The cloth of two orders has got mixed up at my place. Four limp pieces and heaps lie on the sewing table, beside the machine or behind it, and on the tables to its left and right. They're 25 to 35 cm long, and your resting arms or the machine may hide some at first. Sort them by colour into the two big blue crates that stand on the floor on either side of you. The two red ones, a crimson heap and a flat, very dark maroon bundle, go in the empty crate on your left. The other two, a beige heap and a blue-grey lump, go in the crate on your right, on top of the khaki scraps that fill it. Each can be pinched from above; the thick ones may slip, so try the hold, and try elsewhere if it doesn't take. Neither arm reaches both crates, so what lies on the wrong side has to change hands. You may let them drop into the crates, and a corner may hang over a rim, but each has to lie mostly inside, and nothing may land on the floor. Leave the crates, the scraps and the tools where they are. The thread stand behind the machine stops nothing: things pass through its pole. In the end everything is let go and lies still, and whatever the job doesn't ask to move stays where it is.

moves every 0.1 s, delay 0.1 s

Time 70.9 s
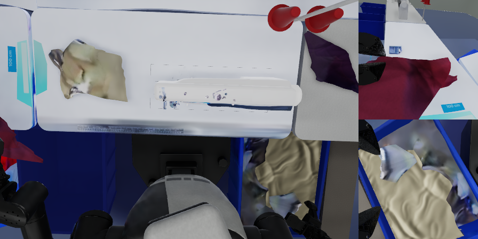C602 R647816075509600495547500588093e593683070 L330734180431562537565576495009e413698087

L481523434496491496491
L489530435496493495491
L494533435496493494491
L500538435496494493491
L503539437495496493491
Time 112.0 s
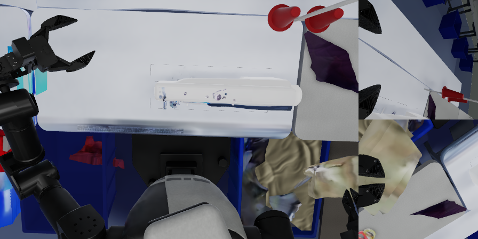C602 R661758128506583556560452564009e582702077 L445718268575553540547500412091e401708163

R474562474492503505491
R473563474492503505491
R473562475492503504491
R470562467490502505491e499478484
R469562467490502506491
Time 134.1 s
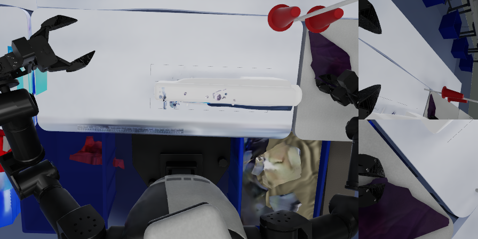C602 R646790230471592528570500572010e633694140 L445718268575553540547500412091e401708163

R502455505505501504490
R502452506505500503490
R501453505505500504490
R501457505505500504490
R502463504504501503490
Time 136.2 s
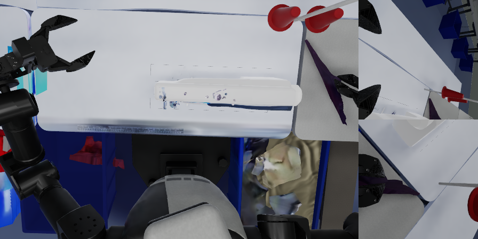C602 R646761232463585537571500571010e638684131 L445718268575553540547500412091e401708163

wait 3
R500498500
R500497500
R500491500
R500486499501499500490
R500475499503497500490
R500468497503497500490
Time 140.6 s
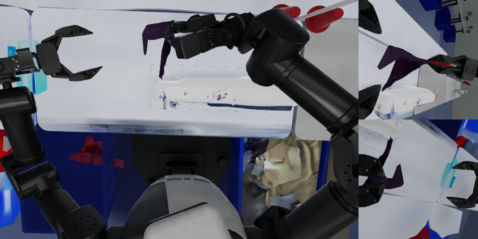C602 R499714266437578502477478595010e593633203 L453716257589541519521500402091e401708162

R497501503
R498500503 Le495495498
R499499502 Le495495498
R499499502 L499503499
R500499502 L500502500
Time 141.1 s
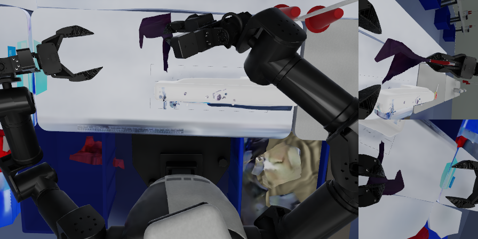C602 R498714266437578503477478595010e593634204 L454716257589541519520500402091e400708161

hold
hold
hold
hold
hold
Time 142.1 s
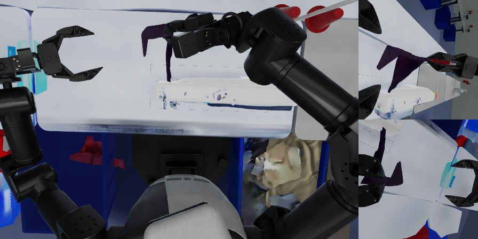C602 R498714266437578503477478595010e593634204 L454717257590540518520499402091e400707161

hold
hold
hold
hold
hold
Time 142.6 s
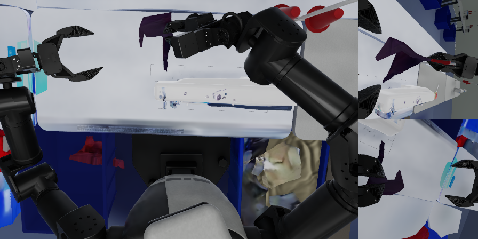C602 R498714266437578503477478595010e593634204 L454717257590540518520499402091e400707161

hold
hold
hold
hold
hold
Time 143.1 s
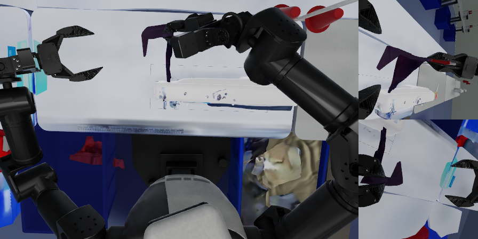C602 R498714266437578503477478595010e593634204 L454717257590540518520500402091e400707161

hold
hold
hold
hold
hold
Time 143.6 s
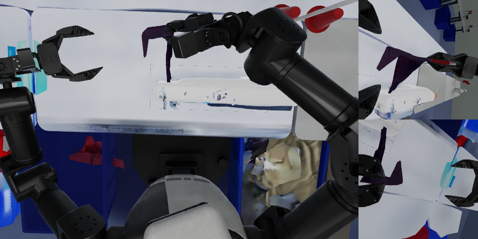C602 R498714266437578503477478595010e593634204 L454717257590540518520500402091e400707161

hold
hold
hold
hold
hold
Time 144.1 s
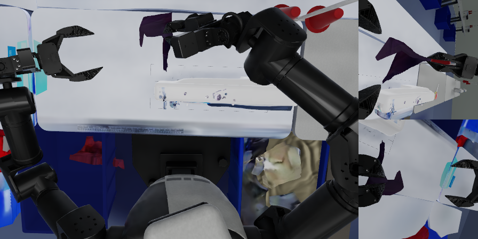C602 R498714266437578503477478595010e593634204 L454717257590540518520500402091e400707161

hold
hold
hold
hold
hold
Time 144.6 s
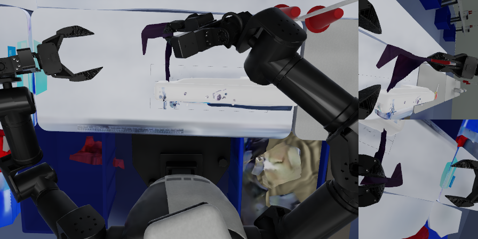C602 R498714266437578503477478595009e593634204 L454717257590540518520500402091e400708161

L504501500502500502500
L508501501504500504500
L519503501508500510500
L528505502511499515500
L537506500514500519500
L542507501516500521500
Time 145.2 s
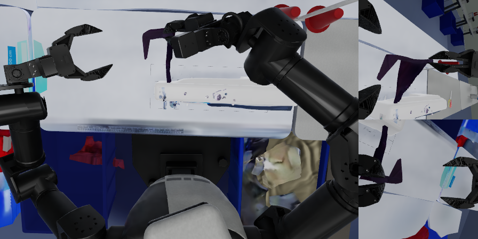C602 R498714266437578503477478595009e593634204 L463718260579554530521521405091e400708161

L539507500515501519500
L534507501513501516500
L525508502508501510500
L522508501504501505500
L522514508501500502492
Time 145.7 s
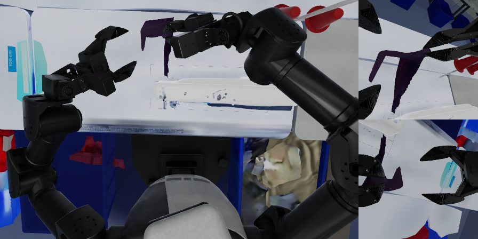C602 R498714266437578503477478595009e593634204 L477722262564564542514544411091e401708163

L529519511500501501492
L528523514499500500486
L526524514499500500490
L519519511500501500491
L514513507500501500495
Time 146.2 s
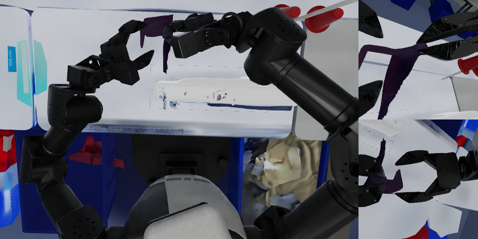C602 R498714266437578503477478595009e593634204 L490732268564565541513544411076e408711169

L506506504500500500460
L503502501500500500460
L500500501500500500460
L500500500500500500460
L500500500500500500464
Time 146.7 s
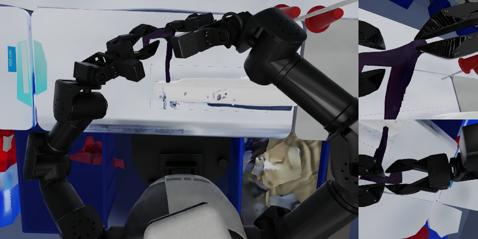C602 R498714266437578503477478595009e593634204 L491734269564565541513544411024e410712170

L500500500500500500476
L500501499500500500491
L501501499500500500492
L501501499500500500492
L501500499500500500492
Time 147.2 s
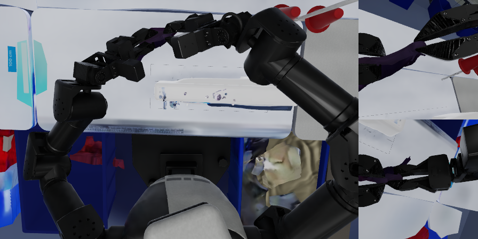C602 R498714266437578503476478595009e593634204 L491733269564565542513544411008e410712170

hold
hold
hold
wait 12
R500500500500500500514
R500500500500500500514
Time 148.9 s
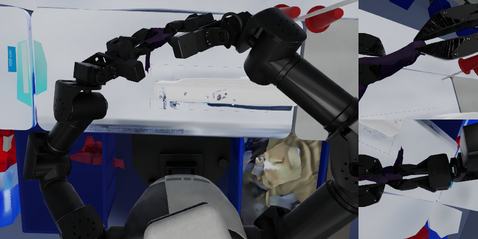C602 R498714266437578503477478595010e593634204 L491733269564565542513544411008e410712170

R500500500500500500512
R501503497499499499505 L498498502
R501503497 L498498502
R500503498 L498498502
R500502498 L499499502
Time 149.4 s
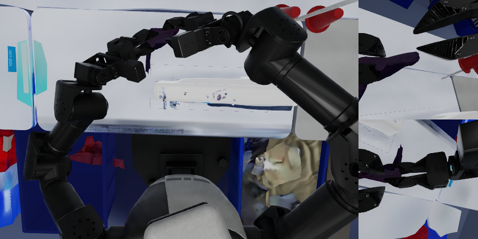C602 R498714267437578503477477595022e592634204 L492734269564565541513544411008e410712170

R500502499
R500501499500500500519
R500501499500500500519
R500500500500500500514
R501500501500500500505
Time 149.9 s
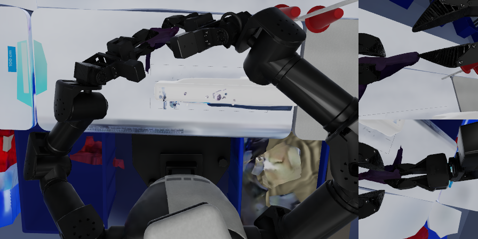C602 R497714266437578503476478595040e593634204 L491734269564565541513544411008e410712170

hold
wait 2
R504497500 L494499500500499500493
R508495500 L489498500500497499493
R519488500500500500509 L474498501500494499493
R526482499500500500509 L463498500500492500493
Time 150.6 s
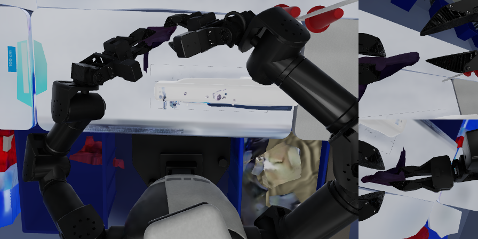C602 R501712266437578502476478595042e596633202 L487733269563564544517544412008e407712167

R533477500501501500514 L447495502500488500493
R535475499501500500510 L439494501500486499493
R534477500500500500512 L432494502501484500493
R530479500500500500508 L431494501501484500493
R521485500501500500507 L431494497500484500493
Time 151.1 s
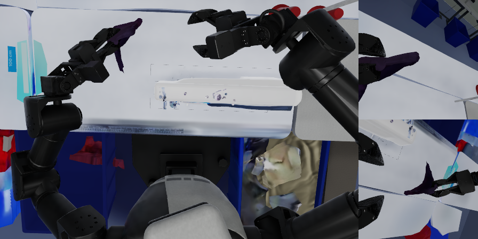C602 R518702265437578502476479595060e605629196 L456729271551563559539545419008e400710155

R513489500 L431495493500484499493e495503470
R505495499 L432495488501484499493e499505468
R502498500 L432497484500484500493
L432498479500483501493
L432499476500483501493
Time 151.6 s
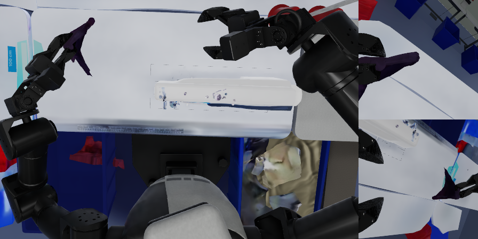C602 R521699265437578503476478595064e608628193 L422727266532562572560545434008e398710140

L434501470499484500493
L434501467499484500493
L435501464499484501493
L437502462499484501493
L438502461499484501493
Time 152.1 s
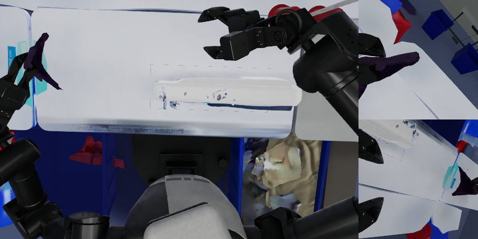C602 R521699265437578503476478594064e608628193 L388727251510562577576545453008e401712124

L438502460499484501493
L439503457499483501493
L441505454499483500493e516506480
L446507450499483500493
L449508447499483500493
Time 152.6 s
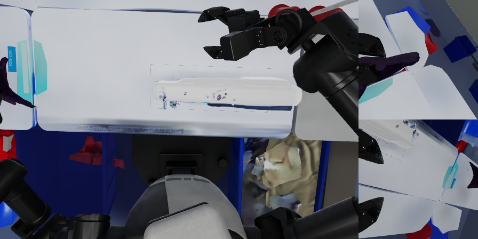C602 R521699265437578503476478594064e608628193 L358728230487563576586546477008e407713112

L454509443497487500493
L457510440495490500493
L462512436494491499493
L466512434494492499493
L472513432494492499493
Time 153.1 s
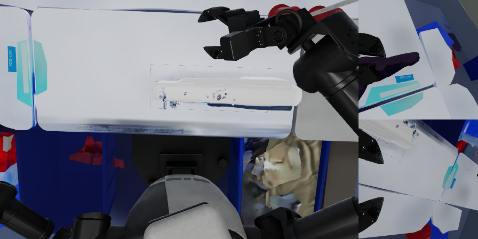C602 R521699265437578503476478594064e608628193 L338733201474568568589544489008e414712101

L475514430495491499493
L478516429495492498493
L480517429494492498493
L483521429494491499493
L487525430494492499493
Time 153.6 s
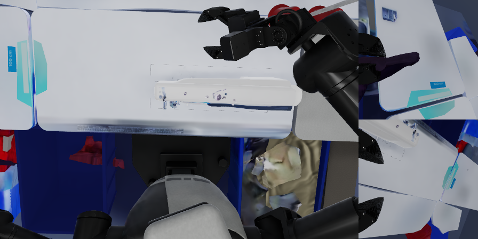C602 R521699265437578503476478594064e608628193 L326741167467574558591542498008e422708089

L493531432493493498493
L496534433492494498493
L502540437491496497493
L506544439491498495493
L513550444491499495493
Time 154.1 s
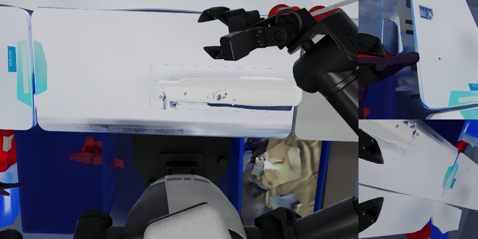C602 R521699265437578503476478594064e608628193 L325759136466582546592539499008e430705082

L516553447490499495493
L521555450490500495493e508490490
L521554452491500495493e505490491
L523555451491500494493
L522555452490500495493
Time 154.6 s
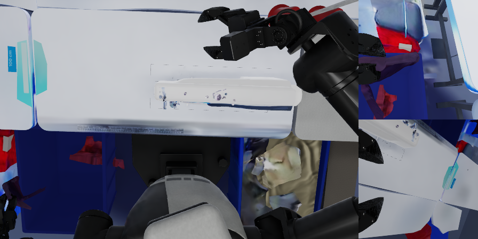C602 R521699265437578503476478594064e608628193 L333785112472590532595532494008e433702079

L521553453491500495493
L521552455491500495493
L517543462492499496493e489496501
L515536471494500497493e487495501
L511523479495501497493
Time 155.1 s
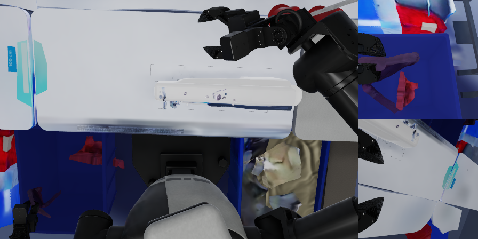C602 R521699265437578503476478594064e608628193 L341808092476595520596526490008e431702079

L508515484497500497493
L503506493499500499540
L501502497499500500540
L501500499499500500540
L501501499499500500536
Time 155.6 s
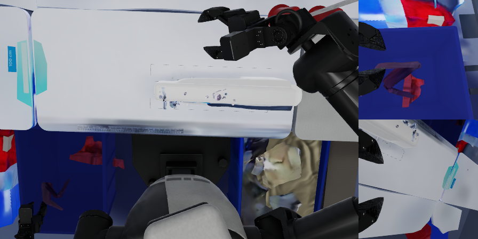C602 R521699265437578503476478594064e608628193 L342812089478596518596524490045e429702080

L502501499500500500524
L502501499500500499514
L501501498500500499505
hold
hold
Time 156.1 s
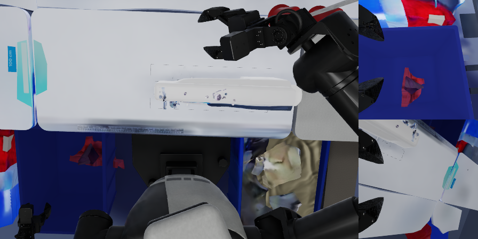C602 R521699265437578503476478594064e608628193 L343812088478596517597524490068e429702080

hold
hold
hold
hold
hold
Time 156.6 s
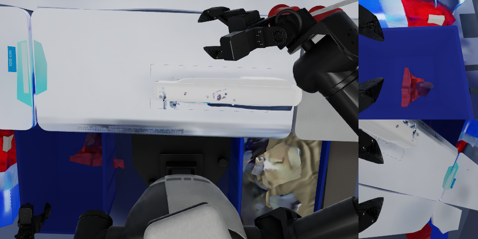C602 R521699265437578503476478594064e608628193 L343812088478596517597524490068e428702080

hold
hold
hold
hold
hold
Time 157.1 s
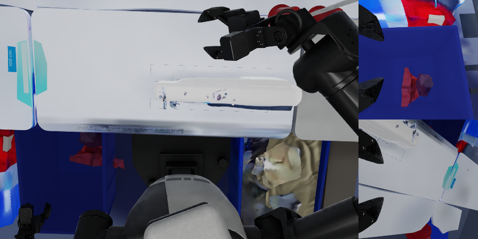C602 R521699265437578503476478594064e608628193 L343812088478596517597524490068e428702080

hold
hold
hold
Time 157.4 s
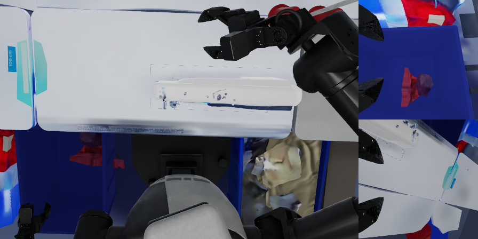C602 R521699265437578503476478594064e608628193 L343812088478596517597524490068e428702080

hold
hold
hold
hold
hold
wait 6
done
